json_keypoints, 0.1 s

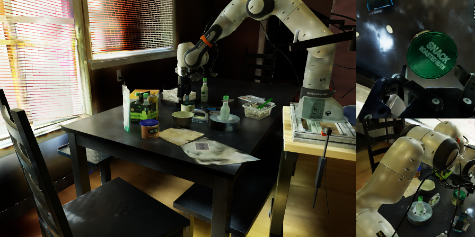R 674 -93 69, 0 0 -100, 8 100 0, 88. Camera 200 1341 478, 32 -89 -32, -94 -34 0
{"arm": {"points": [674.5, -93.3, 188.7, 669.8, -147.1, 68.7, 678.5, -39.7, 68.6]}}

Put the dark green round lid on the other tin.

{"arm": {"points": [667.4, -92.7, 202.8, 662.5, -146.9, 83.0, 671.4, -39.3, 82.6]}}
